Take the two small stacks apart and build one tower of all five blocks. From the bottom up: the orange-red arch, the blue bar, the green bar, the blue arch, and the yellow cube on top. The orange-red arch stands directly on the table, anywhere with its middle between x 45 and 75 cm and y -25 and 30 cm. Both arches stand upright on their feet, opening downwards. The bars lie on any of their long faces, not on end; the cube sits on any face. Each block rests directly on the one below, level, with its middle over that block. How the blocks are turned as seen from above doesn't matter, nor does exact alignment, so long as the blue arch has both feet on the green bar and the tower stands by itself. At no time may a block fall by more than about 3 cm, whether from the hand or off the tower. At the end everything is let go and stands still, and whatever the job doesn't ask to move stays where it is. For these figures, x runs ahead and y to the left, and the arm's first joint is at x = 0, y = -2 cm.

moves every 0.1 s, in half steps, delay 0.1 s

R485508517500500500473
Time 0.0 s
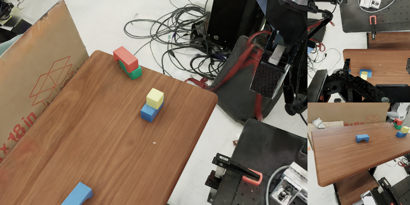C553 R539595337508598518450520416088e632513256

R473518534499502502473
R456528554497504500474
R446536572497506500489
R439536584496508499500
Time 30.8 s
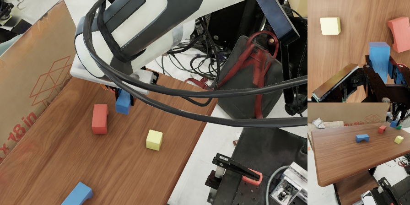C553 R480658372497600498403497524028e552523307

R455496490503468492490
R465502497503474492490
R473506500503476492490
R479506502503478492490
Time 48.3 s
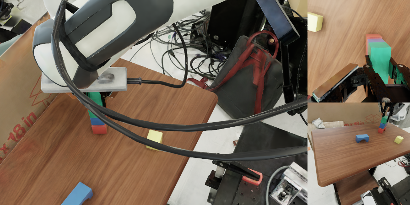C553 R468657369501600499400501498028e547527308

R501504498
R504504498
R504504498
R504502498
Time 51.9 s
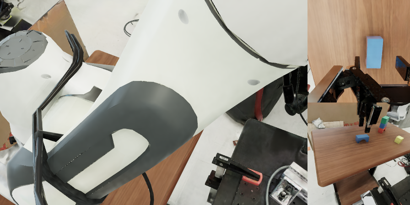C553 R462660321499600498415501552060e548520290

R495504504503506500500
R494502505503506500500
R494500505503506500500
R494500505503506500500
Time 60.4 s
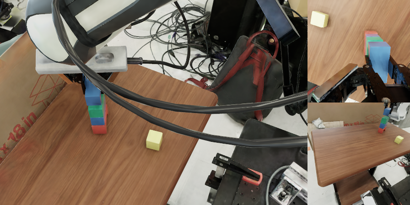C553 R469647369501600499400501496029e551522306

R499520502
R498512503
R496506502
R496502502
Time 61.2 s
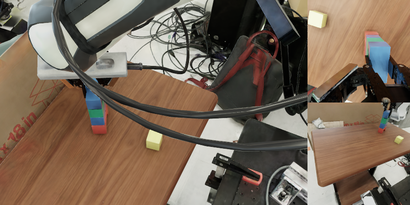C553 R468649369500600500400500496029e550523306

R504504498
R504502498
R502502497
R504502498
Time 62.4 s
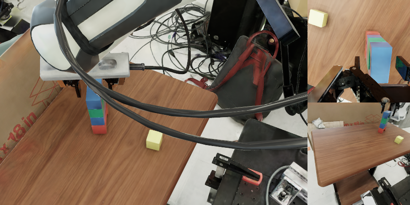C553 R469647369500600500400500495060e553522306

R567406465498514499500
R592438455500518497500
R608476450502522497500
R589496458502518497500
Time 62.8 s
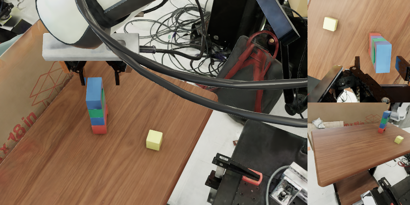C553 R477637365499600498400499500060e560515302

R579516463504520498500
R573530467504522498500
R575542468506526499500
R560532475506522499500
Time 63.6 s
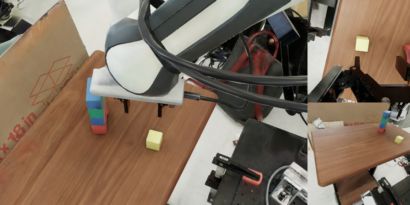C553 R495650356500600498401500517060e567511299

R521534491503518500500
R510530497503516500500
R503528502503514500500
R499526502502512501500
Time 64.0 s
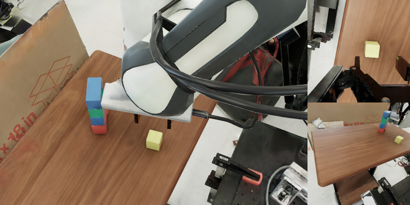C553 R499655355500600499402501522060e566511300

R498524503502512501500
R496522502502510501500
R495520504502510501500
R493520503502510501500
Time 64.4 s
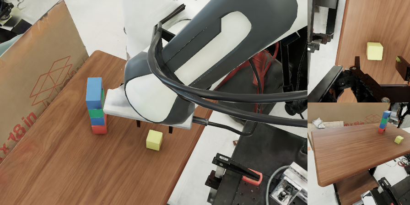C553 R499658355501600499403501523060e565512300

R493516503502508501500
R492510501502508501500
R492506501500508500500
R492502501499508502500
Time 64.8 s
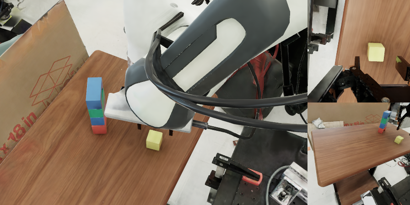C553 R500660355501600499403501523060e563513301

R492500501500508503500
R492500501502508501500
R492500501
R494500501
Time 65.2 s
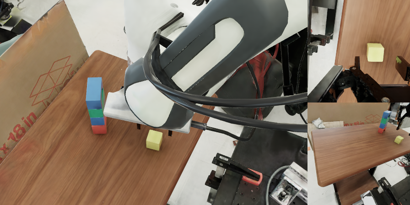C553 R499660355500600499403500526060e563513301

R496500502
R498502503
R499502504
R499500504
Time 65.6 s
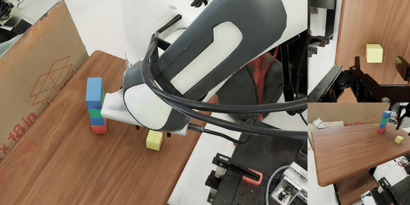C553 R499660355500600500404500527060e563513300

hold
hold
hold
hold
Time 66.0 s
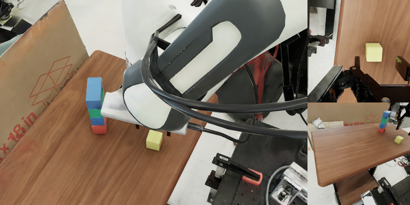C553 R498660355500600500404500527060e562514301

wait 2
R502524497
R502546497
R501562496
R500572497
R497556498
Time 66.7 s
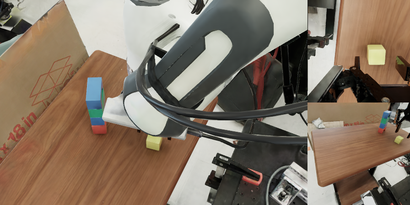C553 R499667355501600500404501529060e559516302

R494536498
R494516501498496503500
R494502501498496503500
R494496501498494503500
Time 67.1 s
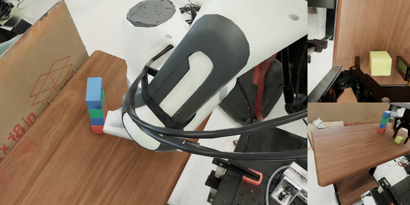C553 R499672355501600500404501529060e555519304

R497496500498494503500
R498498499498494503500
R500498497498496503500
hold
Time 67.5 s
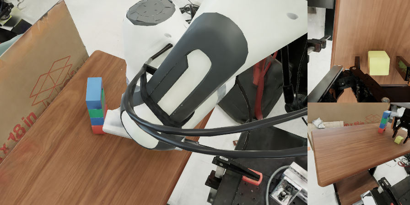C553 R499672355501600500404501528060e555519304

hold
R501498498500498500460
R500498497500498500460
R500498497500500500460
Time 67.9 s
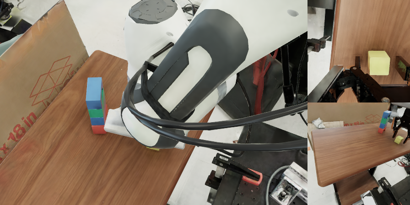C553 R499672355500600499404500527044e555519305

R501496498500500500460
R501478498500500500471
R501458498500500500471
R496422502500496500471
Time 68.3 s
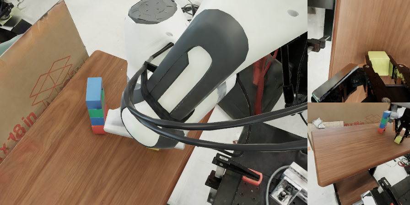C553 R498671355500600500404500527029e557518304

R494392501498490499490
R483366510500484497490
R474356518502478497490
R459362530504476495490
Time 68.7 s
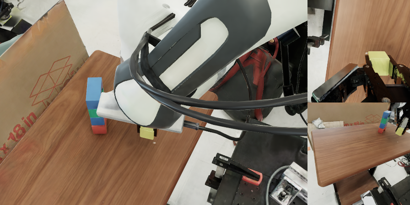C553 R494656356498600498402498521029e563513301

R446374537504472495490
R437406543504474495490
R432432547505476494490
R433454545503478492490
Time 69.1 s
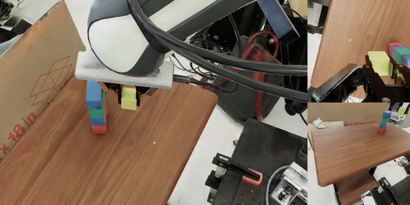C553 R484637360496600498400496509029e567511299

R434478544504480491490
R437496543504484491490
R443508541504486491490
R454512536504490491490
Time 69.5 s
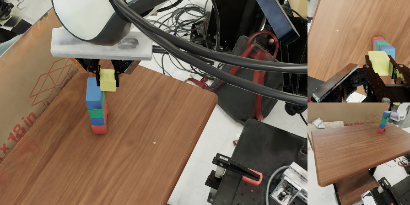C553 R475632364496600498400496500029e564513300

R465518531503492492490
R473518527503494492490
R480518525503494492490
R482518522501494491490
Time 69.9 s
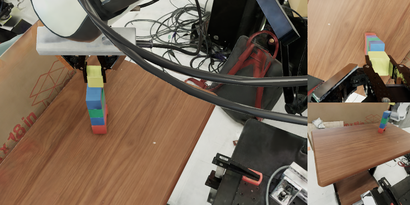C553 R470634367497600499400497497029e559516303

R487514518500496493490
R490518517502498494490
R494522515502498494490
R495522514502500494490
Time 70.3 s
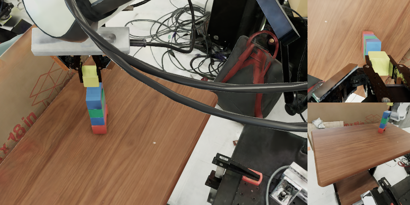C553 R468635368498600499400498495029e557518304

R498518513
R498514513
R498510513
R498508513
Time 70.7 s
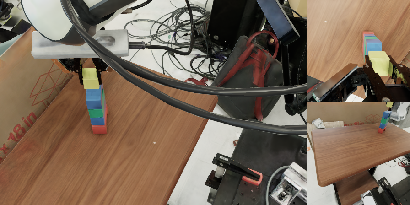C553 R468637368498600498400498495029e556519304

R498508513
R499508512
R501506508
R502504504
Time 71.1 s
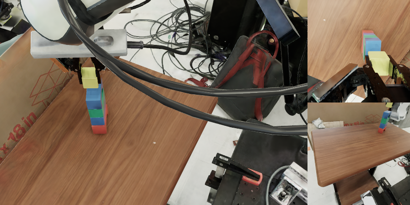C553 R468638369499600499400499495029e555519305

hold
hold
R501496498
R501496498
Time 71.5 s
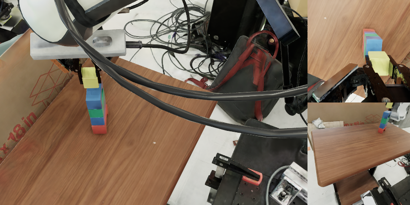C553 R468638369500600499400500494029e554520305

R503498500
R504498498
R504498498
hold
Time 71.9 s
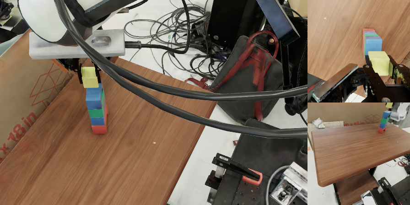C553 R468638369500600499400500495029e554520305

R504498498
R504498498
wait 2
R502498497
R502498497
R502498497
R502498497
R502498497
R502510497
R502524497
R501528498
R497528500
R492524504
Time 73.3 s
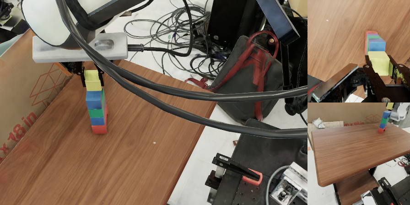C553 R469640368501600499400501495029e555520305

R490520507
R489516509
R489516509
R489514509
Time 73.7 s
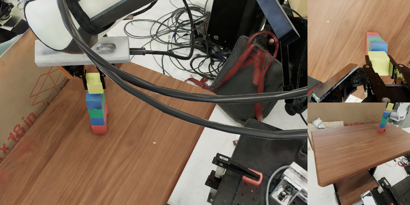C553 R470640368501600499400501495029e554520305

R490514507
R491512506
R492508504
R493504503
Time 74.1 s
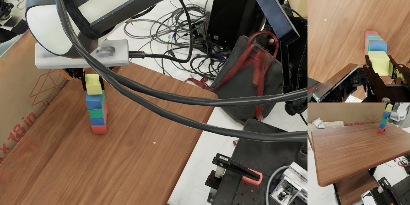C553 R469643369501600500400500495029e554520305

R493500503
R496500502
hold
R497500500500500500540
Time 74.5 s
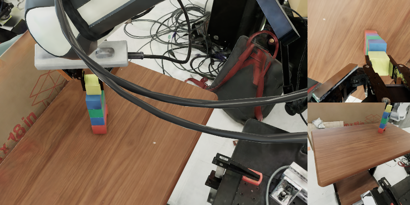C553 R468643369500600500400500495029e553521305

R498500499498500499540
R500500497498500499540
R501500498498500499540
R502476497498500499538
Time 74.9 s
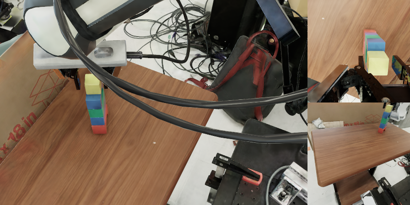C553 R468643369500600500400500495062e553521306

R502452497498500499526
R521424485499500502514
R540402472
R557408462
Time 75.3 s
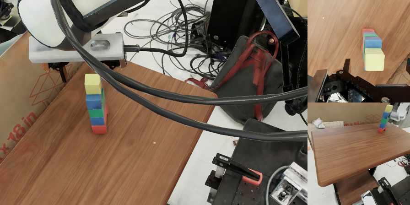C553 R467637369500600499400500495087e555519304

R567420455
R565450458
R559472463
R548488471
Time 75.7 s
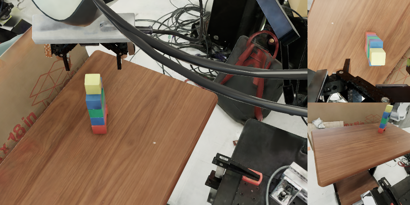C553 R473627365498600498400498495087e562514301

R537496480
R528496486
R521494488
R519492491
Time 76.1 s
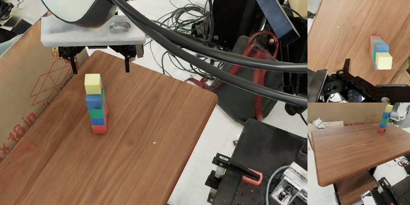C553 R475627364499600497400499495087e564512300

R519492491
R517492490
R514492491
R510494493
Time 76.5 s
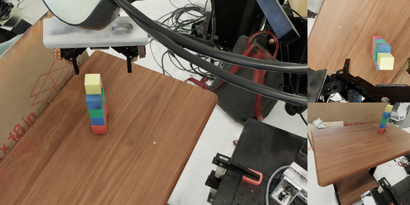C553 R476627363500600499400500495087e565512299

R507496497
R503500502
R501502506
R498504506
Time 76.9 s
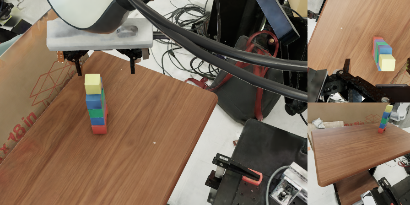C553 R478626362499600499400499495087e567511298

R496502505
R496502502
R496502502
R496502502
R496502502
R498502503
R498502503
R498502503
R496502502
R496502502
R496502502
R496502502
hold
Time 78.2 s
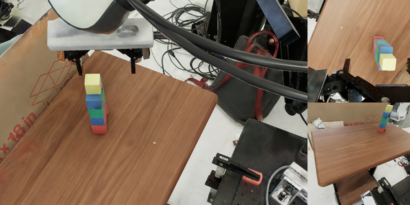C553 R478626362500600500400500495087e567511298

hold
hold
hold
hold
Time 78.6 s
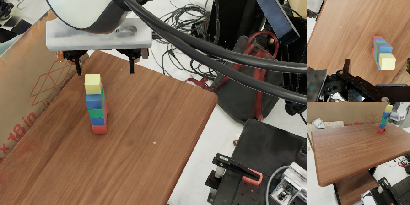C553 R477626363500600500400500495087e566511299

hold
hold
hold
hold
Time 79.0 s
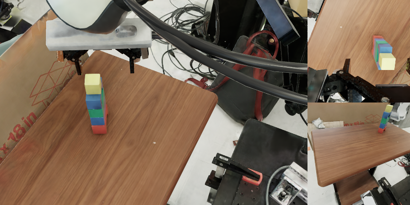C553 R477626363500600500400500495087e566511299

hold
hold
hold
hold
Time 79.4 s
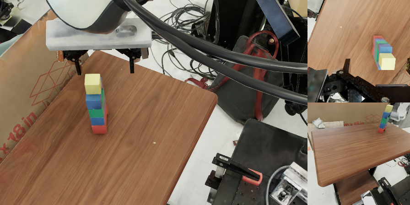C553 R477626363500600500400500495087e566511299

hold
hold
hold
hold
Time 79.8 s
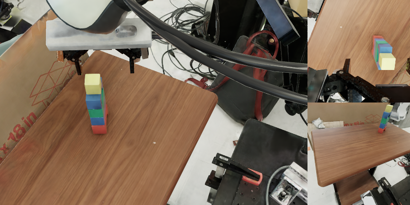C553 R477626363500600500400500495087e566511299

done
